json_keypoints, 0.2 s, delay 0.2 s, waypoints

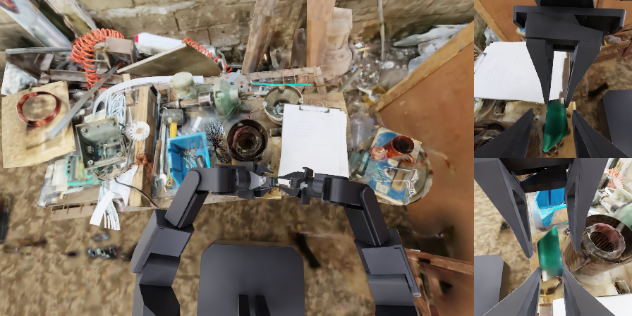R 472 -25 229, 18 81 -56, 98 -13 13, 23. L 474 8 246, 11 -82 -57, -98 0 -18, 43. Camera 374 99 885, 25 1 -97, 4 -100 0
{"right": {"points": [451.0, -122.9, 295.9, 451.0, -22.7, 226.6, 493.2, -28.1, 232.1]}, "left": {"points": [461.2, 105.5, 314.6, 443.0, 7.6, 240.5, 505.3, 7.7, 252.2]}}

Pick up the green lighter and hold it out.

{"right": {"points": [450.2, -122.4, 296.3, 461.7, -23.7, 228.3, 481.4, -26.2, 230.9]}, "left": {"points": [459.8, 106.9, 310.3, 463.0, 9.2, 240.0, 482.7, 9.3, 243.5]}}
